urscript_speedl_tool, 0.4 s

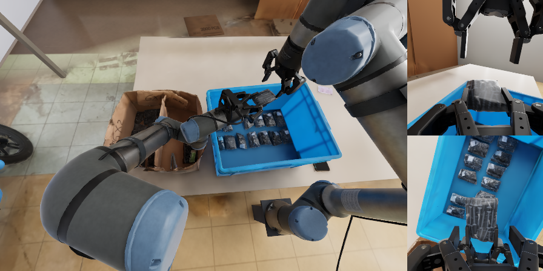R 257 403 359, 0 100 0, 47 0 -88, 72. L 237 457 348, 88 0 48, 47 -12 -87, 50. Camera 831, 4 92 39, 100 -4 0

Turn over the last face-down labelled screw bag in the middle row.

speedl(in_tool([-0.001, 0.000, -0.007, 0.01, 0.00, 0.00]), a=5) # right
rq_move(46) # right
speedl(in_tool([-0.001, 0.000, 0.002, 0.00, -0.02, -1.98]), a=5) # left
rq_move(228) # left
